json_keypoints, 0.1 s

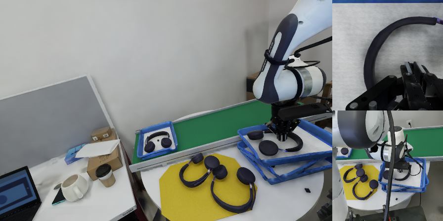R 443 -217 120, -7 2 -100, 33 94 0, 10. Camera 58 315 599, 90 -17 -40, -28 -93 -24
{"arm": {"points": [451.6, -219.5, 240.2, 438.3, -231.5, 120.5, 448.5, -202.8, 120.4]}}

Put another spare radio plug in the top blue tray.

{"arm": {"points": [454.9, -221.4, 225.6, 446.1, -230.4, 105.9, 452.7, -211.5, 105.6]}}
